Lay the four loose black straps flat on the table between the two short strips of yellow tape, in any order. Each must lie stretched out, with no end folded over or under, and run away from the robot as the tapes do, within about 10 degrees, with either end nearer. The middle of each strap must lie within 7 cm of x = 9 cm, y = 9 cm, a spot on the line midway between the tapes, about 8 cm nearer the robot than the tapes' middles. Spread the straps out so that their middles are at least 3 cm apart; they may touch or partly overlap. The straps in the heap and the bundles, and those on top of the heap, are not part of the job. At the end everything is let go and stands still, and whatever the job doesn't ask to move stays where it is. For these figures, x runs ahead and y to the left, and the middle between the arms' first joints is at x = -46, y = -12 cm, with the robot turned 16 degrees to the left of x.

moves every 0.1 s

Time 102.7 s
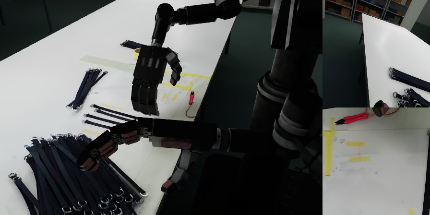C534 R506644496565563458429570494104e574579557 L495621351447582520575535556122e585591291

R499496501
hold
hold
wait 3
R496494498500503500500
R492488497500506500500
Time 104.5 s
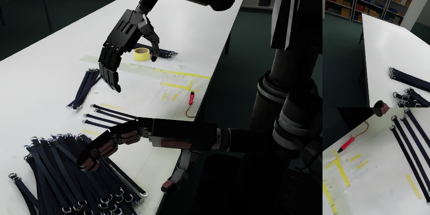C534 R486611488534564431436569533117e564568553 L495621351447582520575535556122e585591291

R496492496499503500500
R499498499
hold
hold
hold
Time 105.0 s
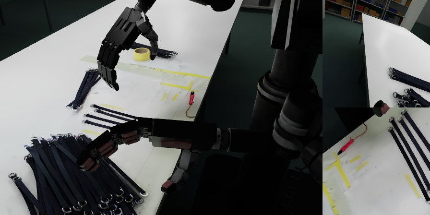C534 R485610487533563430436570533117e564568551 L495621351447582520575535556122e585591291

hold
hold
hold
hold
hold
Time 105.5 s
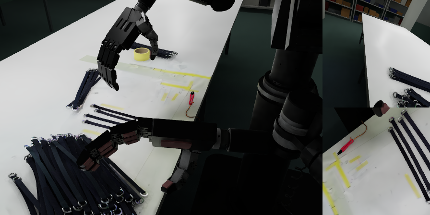C534 R485610487533563430436570533117e564568551 L495621351447582520575535556122e585591291

hold
hold
hold
hold
hold
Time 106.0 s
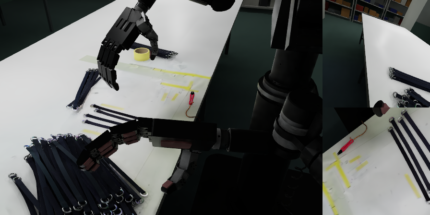C534 R485610487533563430436570533117e564568551 L495621351447582520575535556122e585591291

done
